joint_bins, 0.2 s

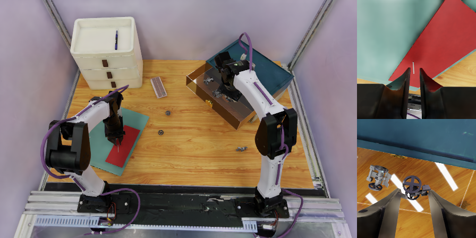R joints 20 115 108 -64 26 52, 430 -198 152, 43 -31 -85, -59 -81 0, 45. L joints -5 96 60 -52 -4 -16, 255 288 38, 3 7 -100, 20 -98 -7, 12. Camera -164 1 957, 51 2 -86, 3 -100 -1

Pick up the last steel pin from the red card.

128 128 117 138 128 128 116 128 129 126 130 128 128 34
